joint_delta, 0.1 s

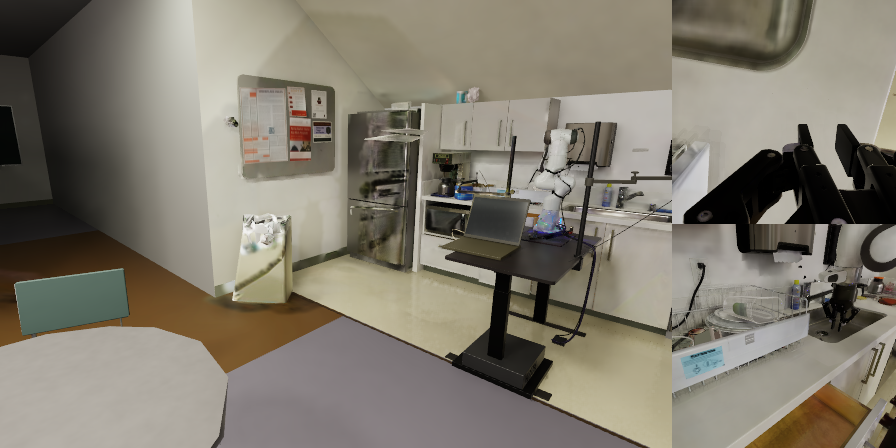R joints 14 -3 -1 -140 -7 138 -82, 472 97 98, 3 -8 -100, -99 -15 -1, 25. Camera -3007 -694 587, 71 67 -23, 69 -73 0

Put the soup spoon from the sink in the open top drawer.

R452583454591550503233507
